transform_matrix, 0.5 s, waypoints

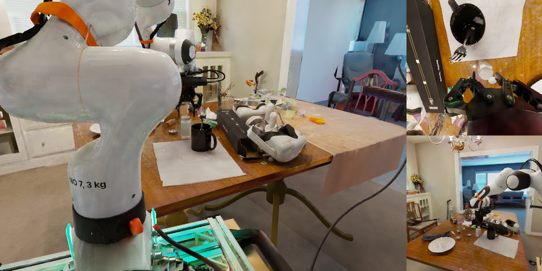R 622 -303 110, -1 0 -100, 18 98 0, 61. Camera -403 -35 416, 89 -30 -35, -32 -95 1
matrix: -0.983 0.184 -0.007 0.622 0.184 0.983 -0.002 -0.303 0.006 -0.004 -1.000 0.110; gripper: 0.061

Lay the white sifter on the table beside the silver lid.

matrix: -0.984 0.177 -0.001 0.619 0.177 0.984 0.008 -0.300 0.002 0.007 -1.000 0.112
